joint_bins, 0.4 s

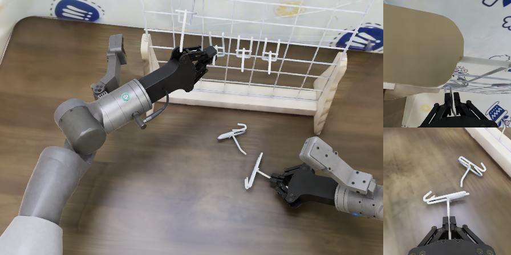R joints 24 35 -50 -65 22 0 41, 452 -94 19, 31 77 -57, 93 -38 -1, 3. L joints -24 10 10 -62 -114 46 4, 599 49 214, 64 -76 -1, 15 12 98, 6. Camera 131 36 905, 42 4 -90, 10 -100 0

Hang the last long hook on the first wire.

125 144 145 97 161 161 136 0 136 133 125 119 123 130 130 75
